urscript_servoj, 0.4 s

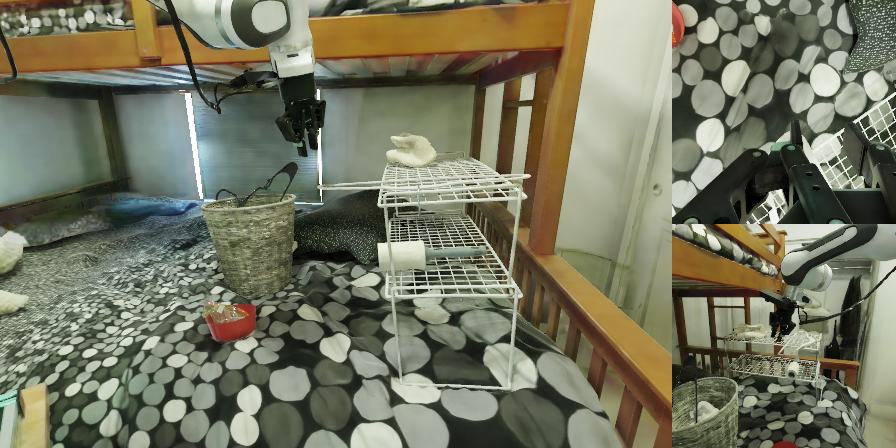R joints 37 10 -23 -98 12 125 84, 660 211 427, 26 19 -95, 92 24 30, 36. Camera 217 -492 503, 57 77 -29, 80 -60 -2
servoj([0.6405, 0.1788, -0.3928, -1.7037, 0.2126, 2.1775, 1.4584])
rq_move(151)

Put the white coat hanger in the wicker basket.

servoj([0.6527, 0.3131, -0.4081, -1.4871, -0.0592, 2.0018, 1.3357])
rq_move(152)
